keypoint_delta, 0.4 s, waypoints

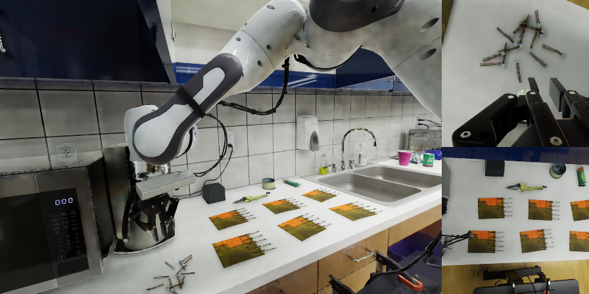R -186 295 459, 3 100 1, -73 3 -68, 20. Camera 424, -1 13 99, 100 5 0

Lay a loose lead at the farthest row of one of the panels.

R481542475473502513512500481
